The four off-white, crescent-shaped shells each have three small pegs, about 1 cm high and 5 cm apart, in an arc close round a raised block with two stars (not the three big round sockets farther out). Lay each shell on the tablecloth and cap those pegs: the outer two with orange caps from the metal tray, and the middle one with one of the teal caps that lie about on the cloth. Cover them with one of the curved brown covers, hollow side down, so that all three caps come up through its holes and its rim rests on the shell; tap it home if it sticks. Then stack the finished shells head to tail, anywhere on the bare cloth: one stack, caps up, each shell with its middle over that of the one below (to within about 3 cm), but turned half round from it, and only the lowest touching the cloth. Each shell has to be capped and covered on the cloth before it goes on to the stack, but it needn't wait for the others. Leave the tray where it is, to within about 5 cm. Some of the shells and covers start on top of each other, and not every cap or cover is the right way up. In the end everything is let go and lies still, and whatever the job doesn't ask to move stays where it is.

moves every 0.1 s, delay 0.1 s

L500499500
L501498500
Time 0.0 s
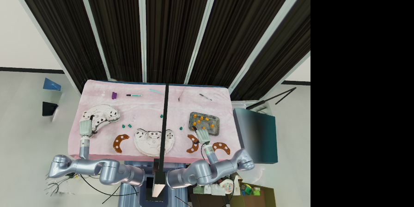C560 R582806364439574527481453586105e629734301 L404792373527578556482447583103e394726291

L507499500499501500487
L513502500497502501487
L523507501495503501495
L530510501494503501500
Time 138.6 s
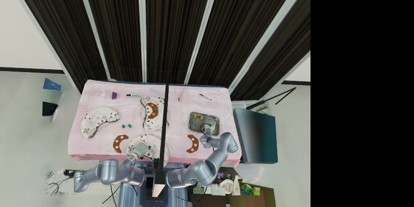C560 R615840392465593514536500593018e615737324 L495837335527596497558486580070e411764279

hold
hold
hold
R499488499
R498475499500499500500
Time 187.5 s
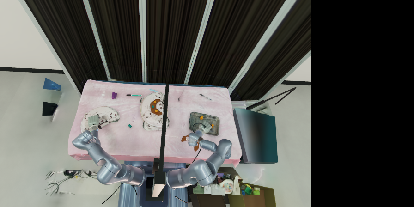C560 R604833390466589529564499577035e612752320 L398836395519596520468486594083e414738328

R511496533499493497500 L500504499
R511497532498493498500 L500503499499500500490
R510497533498492498500 L499501499500500500491
R509496533499493498500 L500502499500500500480
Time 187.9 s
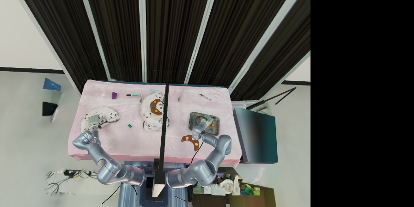C560 R608833403466591523555500583035e611747325 L398836395518596521468486594071e414739328

R508497529499494498500 L500502499499500500483
R505498520500496499500 L500501499499500500484
R503501516500497500500 L500499499499500500484
R502503514499496499500 L500497499500500500484
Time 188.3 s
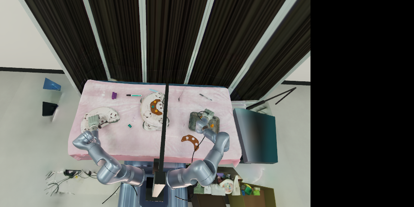C560 R612831413467592520549499587035e608745328 L398836395518596520468486594069e414739328

R502502512499497499500 L500497499
R500503506 L500493500
R499504502 L499490501
R499505501 L498489503
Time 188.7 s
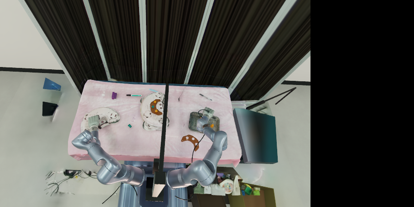C560 R613833417467593518546500589035e606745330 L398835393519596520468487594069e413737328

R499504501 L498490503
R499504501 L499490502
R498504501 L499490502
R498503501 L499492502
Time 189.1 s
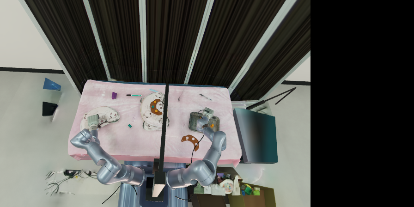C560 R614834417467593518547500588035e605747330 L398832394519596520468487594069e413734328

R498501501 L499495502
L499497502
L499497502
L499497502
L499498502
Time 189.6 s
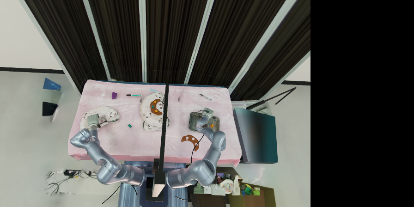C560 R613835417467593517546500589035e605747330 L398831394519596520468487594069e412733329

hold
hold
R501505501 L501492499
R502509502 L502484498
R501513501 L508485492500503500490
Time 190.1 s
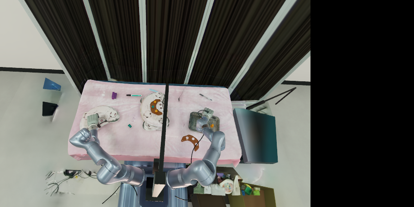C560 R614836418467593518546500589035e604748330 L398828394519596520468487594069e412731328

R500515501 L514491484500506500490
R499510500500499500475 L521498477500508500490
R499504499500499500475 L522500474500508500490
R500500500500500500493 L523500473500509500490
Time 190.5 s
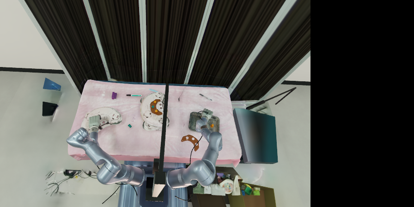C560 R614840418467593517546500589018e601751330 L405825387520596519476486596069e410727327

R501501499 L522499473500509500490
L523500473500509500490
L524500473500509500490
L525501473499509500490
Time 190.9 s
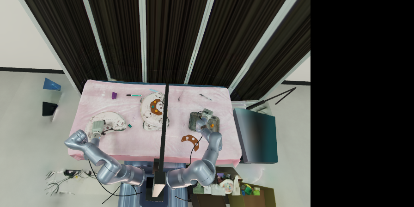C560 R614840418467593517546500589016e601751330 L414825376522596516489486598069e408728324

L525501473499509499490
L526501474500509499490
L526501473500509500490
L528501474500509499490
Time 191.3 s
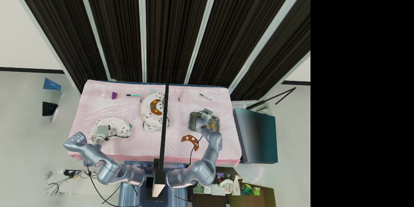C560 R614840418467593517546500589016e601751330 L424825365523596513503486599069e407731322

L529500476500509499490
L530500477499509499490
L531500478499509498490
L531501479500509499490e499510494
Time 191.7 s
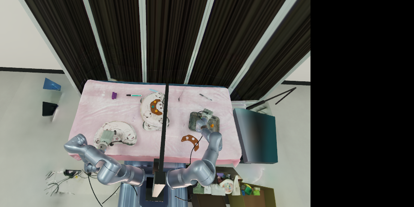C560 R614840418467593517546500589016e601751330 L436824356525596509516487598069e407734321

L533501480500510499490e500510495
L534500482499510498490
L534499484499510499490
L535499486500510499490
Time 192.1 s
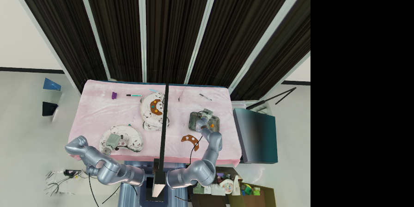C560 R614840418467593517546500589016e601751330 L448825348526597505530487595069e407738320

L537499487500510498490
L537500488499510498490
L537499489499510499490
L537500491500510499490
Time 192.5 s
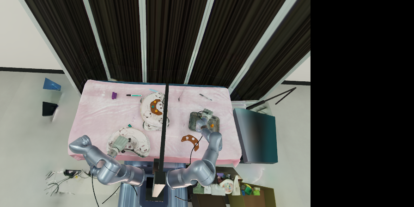C560 R614840418467593517546500589016e601751330 L462824343526597502543487589069e411742323

L539500492500510498490
L539499493499510499490
L538499493499510499490
L538499494499510499490
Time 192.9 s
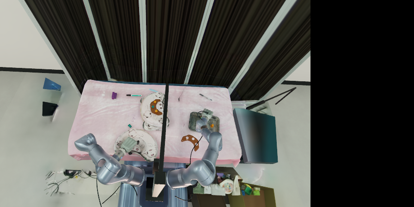C560 R614840418467593517546500589016e601751330 L476824340526597498555487582069e416745327

L538500493499510499490
L539499494499510499490e515506509
L538500493499510499490
L536503493499509499490
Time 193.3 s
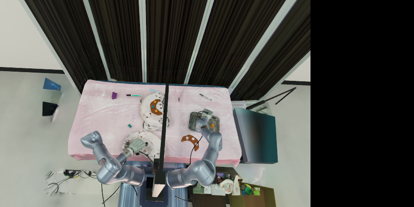C560 R614840418467593517546500589016e601751330 L491824338525597494566487574069e423747332

L531507494500508499490
L519505496500505499490
L509510497
L505515498
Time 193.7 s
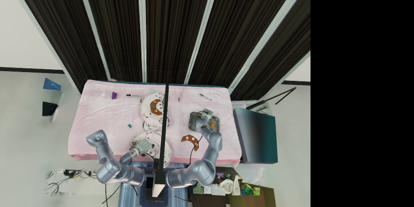C560 R614840418467593517546500589016e601751330 L500827337526596492572486568069e428750334

L504515497
L503511497
L502509498
L502508498
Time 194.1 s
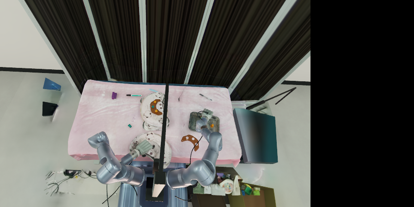C560 R614840418467593517546500589016e601751330 L501832337525596492572486568069e430753333

L502508497
L502507497
L502505497
L502504497
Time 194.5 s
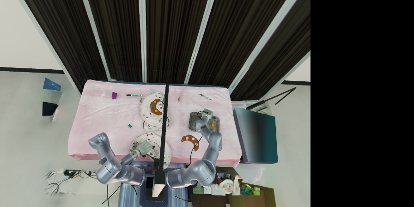C560 R614840418467593517546500589016e601751330 L501835337525596492572486568069e430755332

L502505497
L501503496
L501502496
L501502496
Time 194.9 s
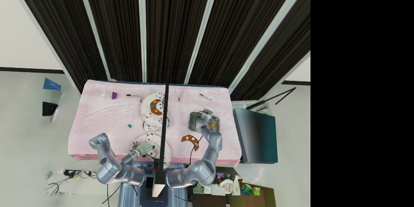C560 R614840418467593517546500589016e602751330 L501836337526596493572486568069e430756332

L501502496
L501502496
L501502496
L501502496
L501502496
L501502496
L501502496
L501502496
L501502496
L501502496
R499490499 L501502496
R497481498500499500500 L501502496
R491482495500495500500 L501502496
R485490490500492500500 L501502496
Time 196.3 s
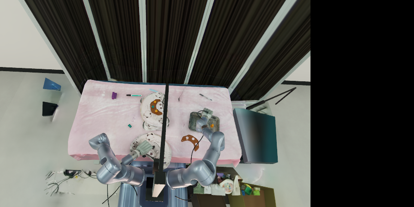C560 R612836417466593517544500590016e605748329 L501836337526596493572486568069e430756332

R477495485500489500500 L501502496
R474496482500487499500 L501502496
R472497481500487499500 L501502496
R472497482500487499500 L501502496
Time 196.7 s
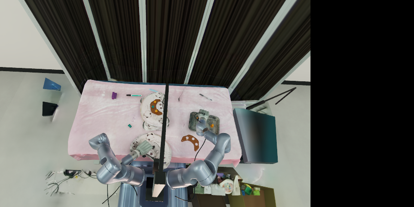C560 R602834411464592511529500596016e611745326 L501836337526596493572486568069e430756332

R472497482500486500500 L501502496
R472497481500486500500 L501502496
R472497481500487500500 L501502496499501500538
R470497481500487500500 L501501496499501500538
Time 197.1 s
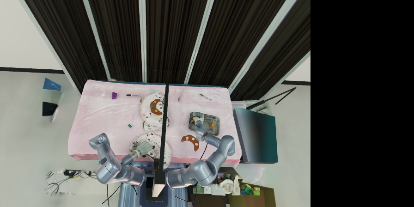C560 R590833404462592504511500599016e615744322 L501836337526596493572486568072e430756332

R471498481500486499500 L501501497499501500523
R471498481500486499500 L501499500500500500506
R471498481500487500500
R470497481500486500500
